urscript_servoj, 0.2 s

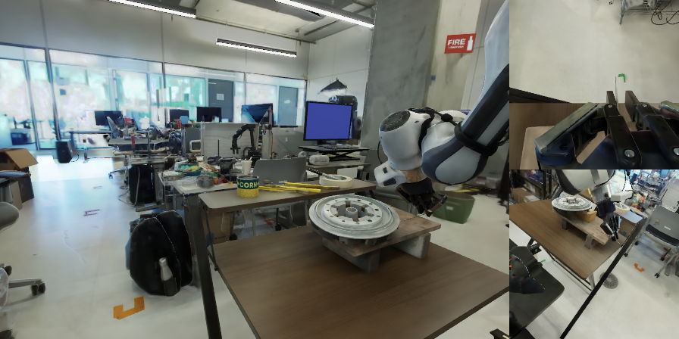R joints 3 54 -16 -91 -49 143 -59, 678 -230 98, 7 -64 -77, -100 -7 -3, 19. Camera 243 530 358, 89 -40 -20, -40 -91 2
servoj([0.0448, 0.9363, -0.2738, -1.5942, -0.8544, 2.4958, -1.0301])
rq_move(201)

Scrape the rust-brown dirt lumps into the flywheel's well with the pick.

servoj([0.0526, 0.9512, -0.2820, -1.5808, -0.8642, 2.4935, -1.0143])
rq_move(200)
